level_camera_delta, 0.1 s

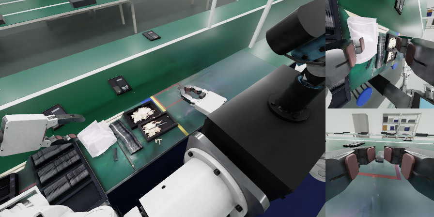R 133 762 810, -69 12 72, 72 0 69, 23. L -426 681 449, 51 66 55, 46 -75 48, 101. Camera 832, -1 76 64, 100 1 0

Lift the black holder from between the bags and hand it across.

R500501500500500500499 L501505497499500499499
